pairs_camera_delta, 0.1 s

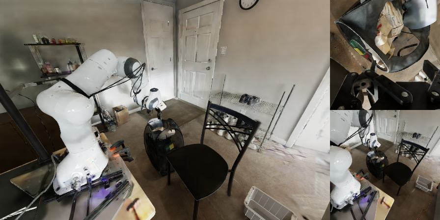R -41 67 1230, 14 68 72, 6 -74 67, 88. Camera 608, -4 -89 -46

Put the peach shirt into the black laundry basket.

position x=-1 y=-4 z=+6 rotation rx=+0.7 ry=-0.5 rz=+0.0 grip=+1
